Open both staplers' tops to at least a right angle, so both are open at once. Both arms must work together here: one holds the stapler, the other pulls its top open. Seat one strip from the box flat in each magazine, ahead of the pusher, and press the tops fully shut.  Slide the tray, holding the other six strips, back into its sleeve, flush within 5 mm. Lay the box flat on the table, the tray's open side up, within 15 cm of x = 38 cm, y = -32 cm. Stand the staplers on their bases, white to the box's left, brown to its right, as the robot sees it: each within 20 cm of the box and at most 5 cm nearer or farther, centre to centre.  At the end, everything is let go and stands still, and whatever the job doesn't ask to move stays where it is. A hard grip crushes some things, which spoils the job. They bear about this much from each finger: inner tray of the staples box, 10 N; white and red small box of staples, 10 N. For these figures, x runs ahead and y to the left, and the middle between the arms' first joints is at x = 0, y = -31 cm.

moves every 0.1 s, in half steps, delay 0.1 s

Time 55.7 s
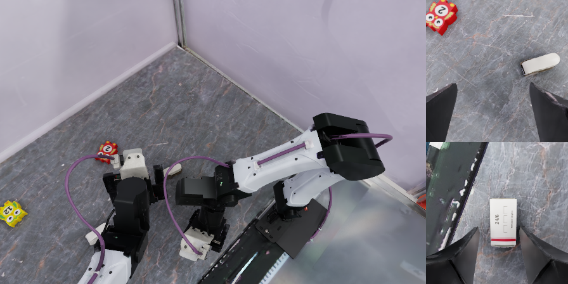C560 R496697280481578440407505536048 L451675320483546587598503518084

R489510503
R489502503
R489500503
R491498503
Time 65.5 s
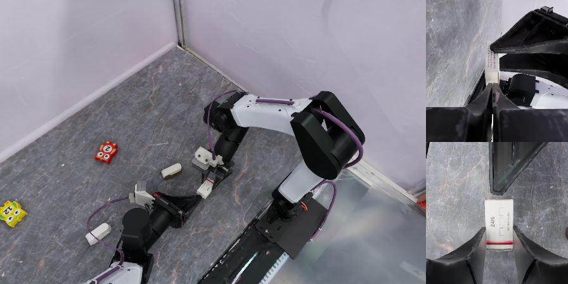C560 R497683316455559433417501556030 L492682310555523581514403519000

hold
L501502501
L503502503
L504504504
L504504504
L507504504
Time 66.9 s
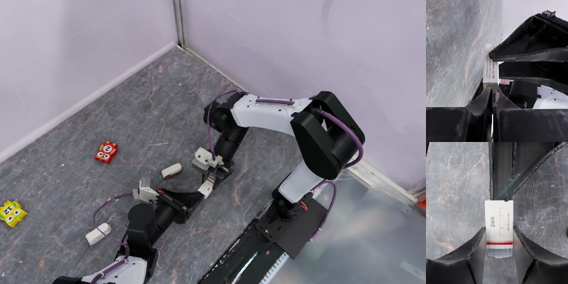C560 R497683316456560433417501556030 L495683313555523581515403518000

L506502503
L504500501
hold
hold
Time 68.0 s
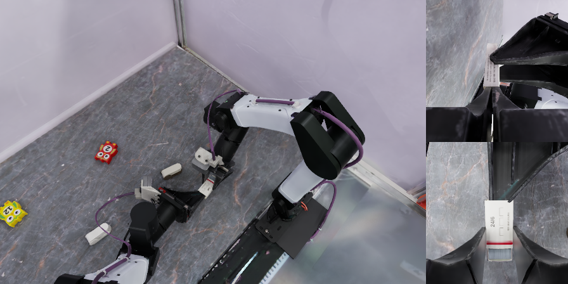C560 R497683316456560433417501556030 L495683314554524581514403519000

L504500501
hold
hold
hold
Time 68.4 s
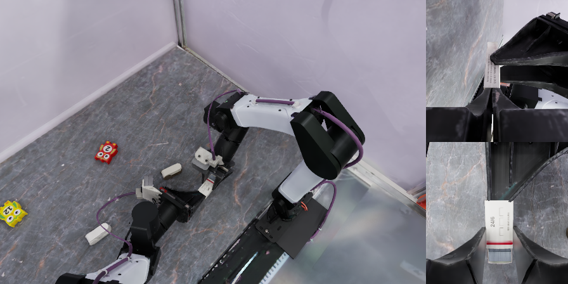C560 R497683316456559433417501556030 L496684314554524580514403519000

L499500501501498499514
L499500501501498499508
L499498501501498499505
hold
hold
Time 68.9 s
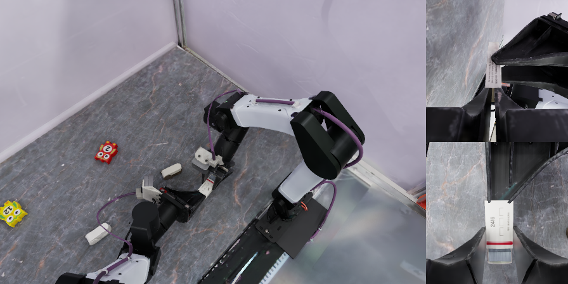C560 R497683316456559433417501556030 L496684314554524580514403520003

hold
hold
hold
hold
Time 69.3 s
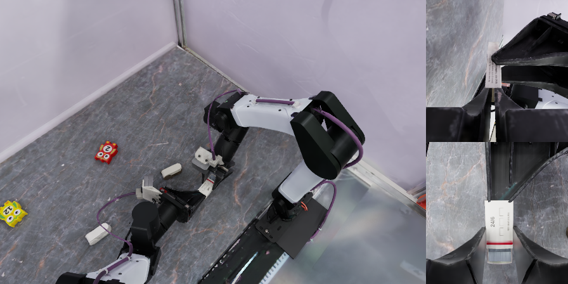C560 R497683316456559433417501556030 L496684314554524580514403520003

hold
R500498500500500500529
R500498500500500500529
R501500501501498499522
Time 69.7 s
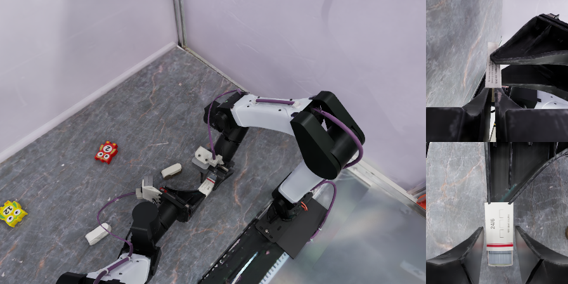C560 R496683316455558432417501556047 L496683315554523581513403519003

R506504503 L499506496
R506504503 L500508494
R504504504 L500508494
R506504503 L502508493
R504486504 L500500494500498514500
R504466504 L500490494504494527500
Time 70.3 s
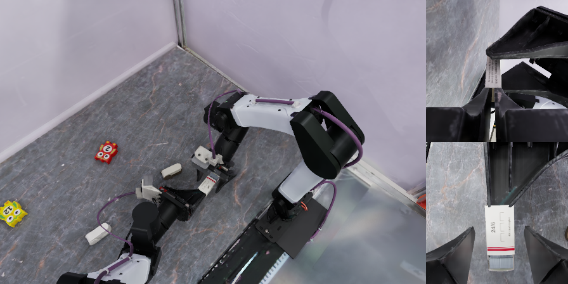C560 R496683315454557432418502557059 L496683315553522582513402518003

R496446510 L496486496506490541500
R491436514 L494474497513488548500
R474440528 L490478501516486551500
R461450538 L486492503513486551500
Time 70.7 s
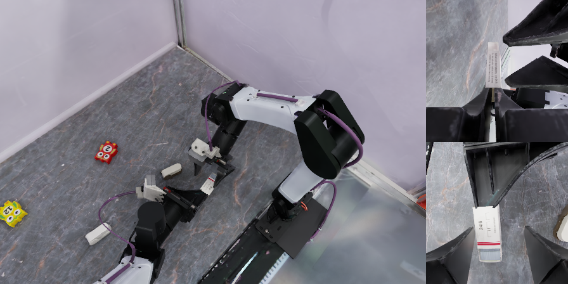C560 R494675318454558433417500557059 L497681314547527584527405516003

R463468536 L484504501509486544500
R457482539 L482502501508486545500
R456486540500500494500 L483494503511486545500
R461488535 L484486504512488538500
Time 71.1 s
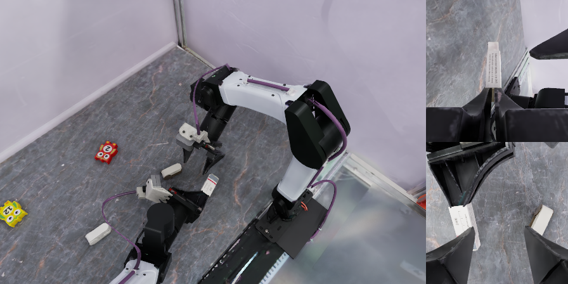C560 R487669325454558433417499556059 L497683314537533587545412514003

R477494519 L486482505515486541500
R496498504 L484484507513484545500
L484484507516482551500
L486480508519482554500
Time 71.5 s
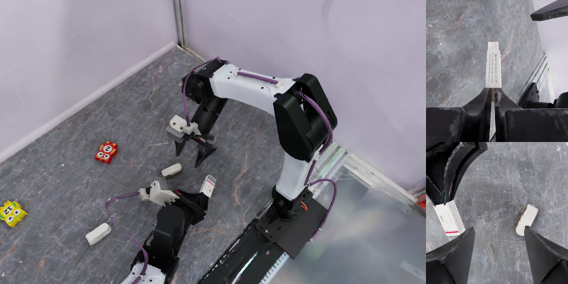C560 R482668328454558433417499556059 L497685313527536589560421514003

L484476512520482555500
L480474517520480555500
L480474517520480555500
L480478517520480555500
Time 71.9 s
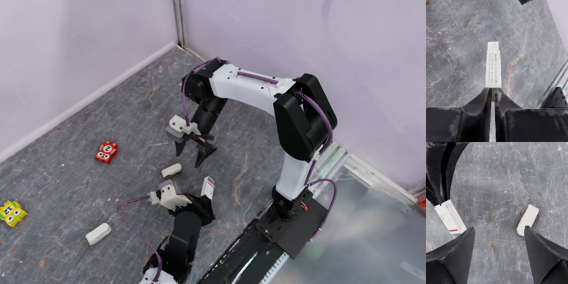C560 R482668328455558433417500556059 L497685312514535593577437512003

L480488514519480557500
L481494515519478557500
L483496517517478555500
L483492517519478554500
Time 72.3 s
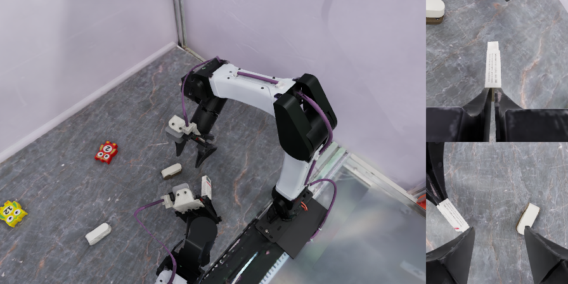C560 R483668328455559433417501556059 L497686312500530595590458513003

L483490517520478555500
L483492517522478554500
L486498514522478554500
L484498512520478553500
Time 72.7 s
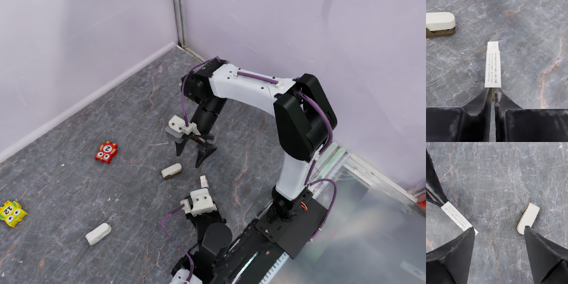C560 R483669328455559433417501556059 L496689313487522597597482517003

L486494511515484553500
L486486511506490552500
L487482510499494551500
L491486508496498551500
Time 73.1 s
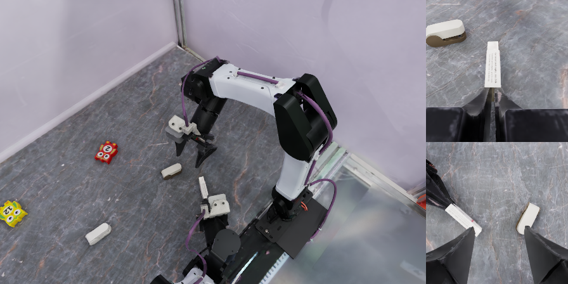C560 R483669328455559433417501556059 L495692314479514597598506520003

L496498507492500552500
L497510503489500555500
L497512503488502556500
L499510504488502556500
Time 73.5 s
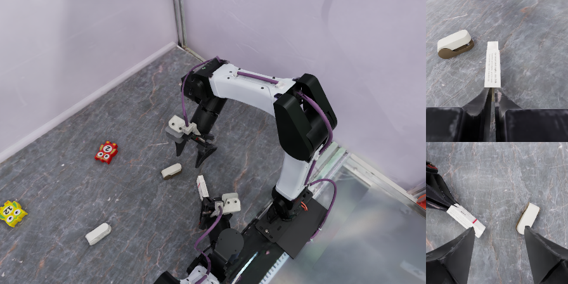C560 R483669328455559433417501556059 L494692314477512597594530518003

L496502504492500541500
L497496506497498525500
L497492503500498511500
L499490504501498504500
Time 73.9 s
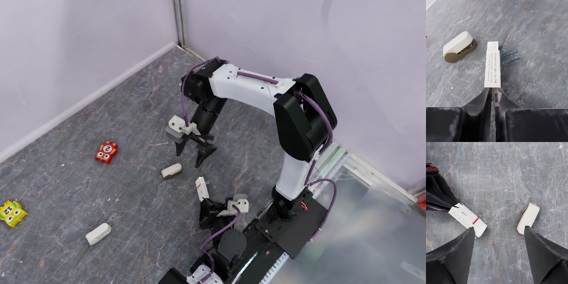C560 R483669328455559433417501556059 L494694314477513596587548514003

L501492504
L501494504
L501494504
L500496503
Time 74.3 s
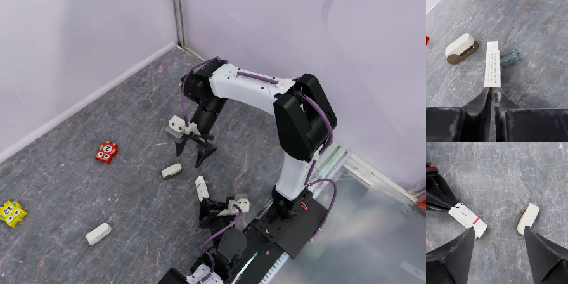C560 R483669328455559433417501556059 L494693315477512596586549515003

hold
hold
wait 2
R500482500499516499500 L500488500501498496500
R497464500500530497500 L500474500502498493500
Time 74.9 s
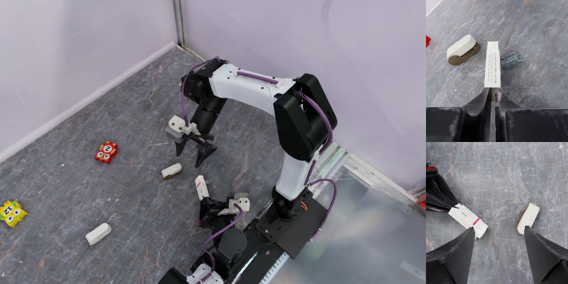C560 R483668328455559433417501556059 L494693315476512596586549516003

R497448500501544496500 L500466500506498477500
R497440500501550496500 L500460500511496462500
R496444501500554494500 L500452500515496449500
R493456507497556491500 L501454499518496444500
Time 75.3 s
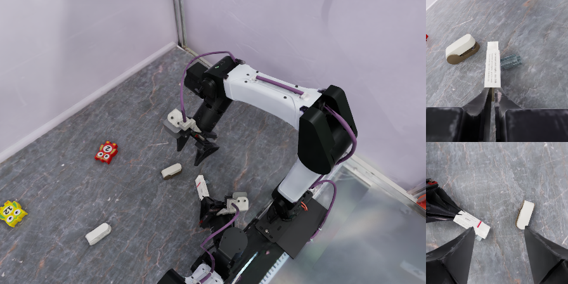C560 R483660327445561443428501570059 L494691315476512596589542518003

R491464511497558489500 L497464494516496442500
R491466514499560490500 L494474494514496442500
R490462518500562492500 L493476496514496442500
R490460518502562493500 L490474498514496442500
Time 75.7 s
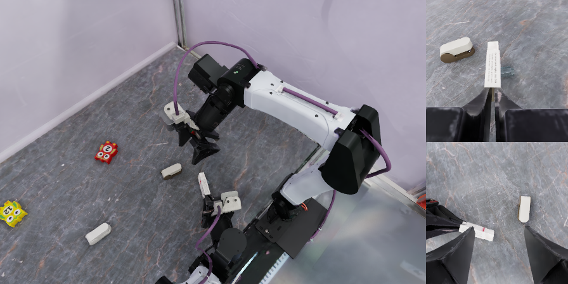C560 R483653326436563456447505585059 L496687315476510597596516523003

R488472522501548496500 L489472500515496441500
R487488524503534497500 L490474498515496441500
R487498527503522500500 L490474498514496439500
R487500524504514501500 L492474497514496439500
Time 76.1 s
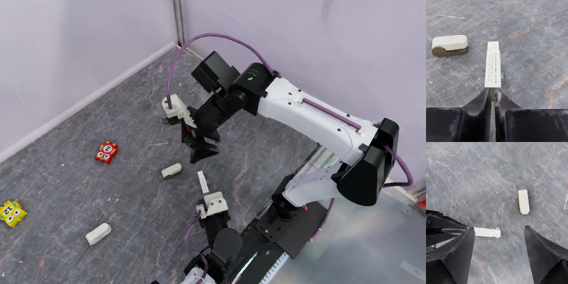C560 R483649326432566468464507593059 L496684315475509596596489526003

R487500521507510504500 L489474497514496439500
R486498520507506504500 L489474497514496442500
R486498517506504506500 L486476497514496442500
R490500513506502506500 L485478496512496441500
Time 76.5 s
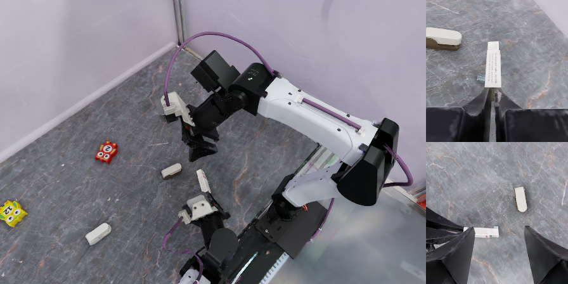C560 R483649328431567472468507595059 L496681315475508596589462527003

R493500507 L476476495511496442500
R496502504 L469474494509494441500
L448472492504492441500
L428472489498490441500
